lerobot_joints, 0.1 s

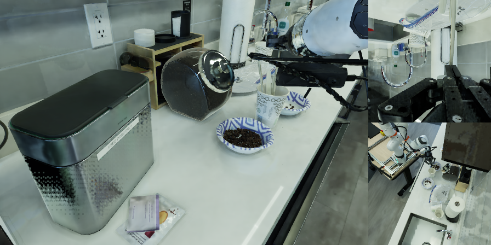R joints 15 -18 4 -152 -103 134 133, 528 51 232, 80 -46 -38, 50 87 1, 4. Camera 78 571 401, 75 -38 -54, -45 -89 1
{"j1.pos": 15.4, "j2.pos": -17.5, "j3.pos": 4.2, "j4.pos": -152.0, "j5.pos": -103.2, "j6.pos": 134.3, "j7.pos": 132.9, "grip.pos": 5}

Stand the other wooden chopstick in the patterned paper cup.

{"j1.pos": 15.6, "j2.pos": -16.7, "j3.pos": 4.7, "j4.pos": -153.1, "j5.pos": -104.5, "j6.pos": 133.2, "j7.pos": 134.6, "grip.pos": 0}
